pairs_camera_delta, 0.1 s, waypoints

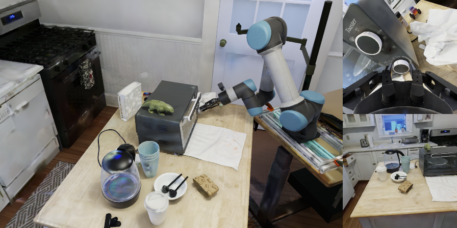R 178 -31 1541, -87 43 25, 32 10 94, 40. Camera 951, 0 -81 -58

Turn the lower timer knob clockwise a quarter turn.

position x=-1 y=-1 z=+0 rotation rx=-5.1 ry=-0.6 rz=+1.9 grip=+18
